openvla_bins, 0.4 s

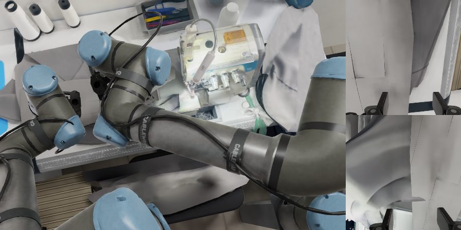R -80 -77 976, 26 22 94, -42 -85 31, 58. L -380 36 1013, -23 39 89, 17 92 -36, 60. Camera 1231, 0 -27 -96

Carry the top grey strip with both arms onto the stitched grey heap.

128 124 109 128 128 128 255 128 124 110 128 128 128 254
